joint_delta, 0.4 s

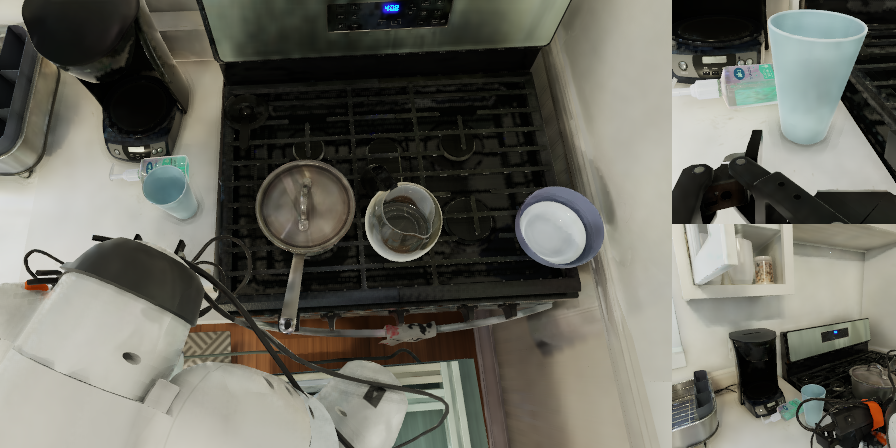R joints 53 24 15 -142 -99 104 -18, 371 337 107, 94 -17 -30, -17 -99 3, 88. Camera 102 -12 971, 32 -1 -95, -3 -100 0

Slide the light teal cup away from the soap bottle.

R495511493510485498518501
